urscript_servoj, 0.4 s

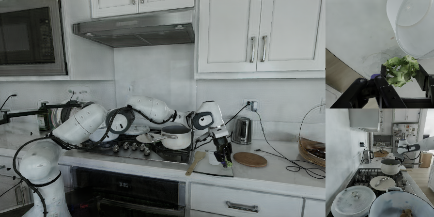R joints -13 53 -10 -53 -3 122 65, 796 -299 39, 19 -24 -95, 98 16 15, 44. Camera 52 -815 476, 54 83 -16, 84 -55 -1
servoj([-0.2209, 0.9336, -0.1779, -0.9277, -0.0550, 2.1234, 1.1261])
rq_move(125)

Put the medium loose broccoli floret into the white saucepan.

servoj([-0.2090, 0.8651, -0.1816, -0.8907, -0.0623, 2.0031, 1.1192])
rq_move(211)
